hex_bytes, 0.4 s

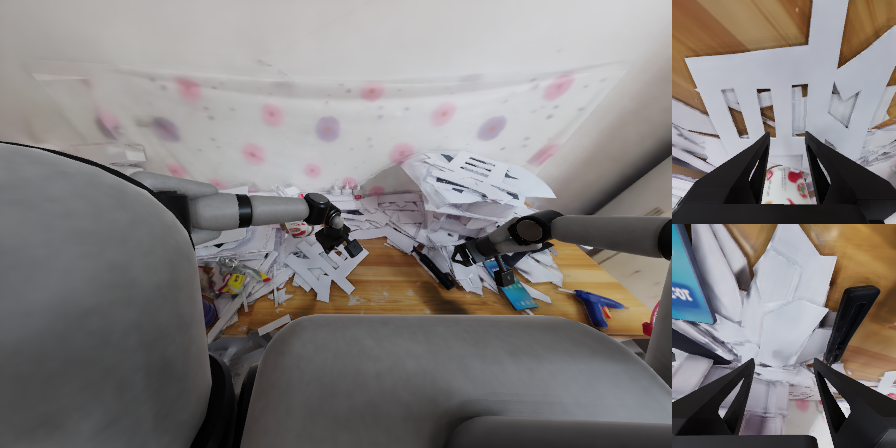R 429 520 364, -7 94 34, -95 4 -31, 72. L -12 528 402, -6 100 3, -72 -2 -70, 43. Base. Camera 588, 0 71 70, 100 -1 0

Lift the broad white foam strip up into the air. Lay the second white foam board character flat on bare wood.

8078168147F17FE7FA35480C7F27FF8067FC81585E800800800
